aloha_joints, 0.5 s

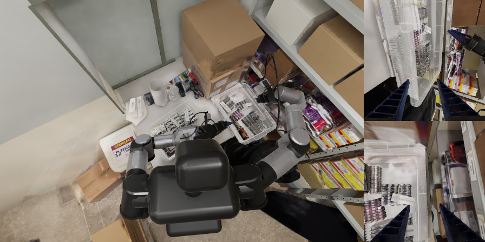R joints -55 -73 47 -50 -101 57 -130, 515 -505 147, 48 13 -87, 38 -92 7, 55. L joints -59 15 -70 -91 21 32 -33, 339 -272 152, 35 -81 -47, 17 -43 89, 54. Camera 20 26 1229, 33 -1 -95, -9 -100 -2
[-1.029, 0.255, -1.225, -1.596, 0.360, 0.565, -0.583, 0.52, -0.954, -1.271, 0.815, -0.869, -1.761, 0.987, -2.266, 0.53]

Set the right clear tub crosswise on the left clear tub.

[-1.015, 0.179, -1.252, -1.427, 0.341, 0.457, -0.563, 0.53, -0.932, -1.205, 0.814, -0.797, -1.763, 0.945, -2.319, 0.53]
